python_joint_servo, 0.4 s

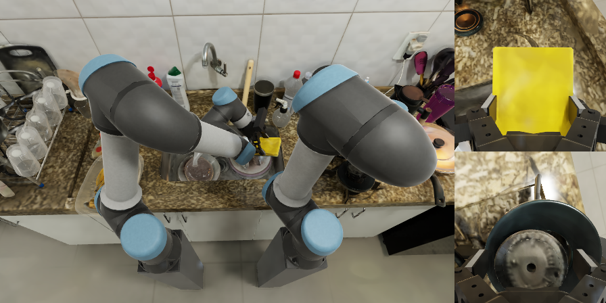R joints -238 -88 134 -133 -100 50, 276 -516 111, -18 -5 -98, -94 30 16, 85. L joints -226 -68 123 -165 -122 56, 380 -143 127, -19 -57 -80, -95 31 0, 65. Camera -177 18 998, 52 -1 -85, -2 -100 0
right.servo_j([-4.148, -1.528, 2.343, -2.324, -1.747, 0.873])
right.gripper.move(0.085)
left.servo_j([-3.952, -1.187, 2.151, -2.876, -2.125, 0.976])
left.gripper.move(0.065)

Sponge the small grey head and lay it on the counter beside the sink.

right.servo_j([-4.148, -1.508, 2.350, -2.346, -1.756, 0.873])
right.gripper.move(0.045)
left.servo_j([-3.952, -1.186, 2.150, -2.876, -2.125, 0.976])
left.gripper.move(0.026)
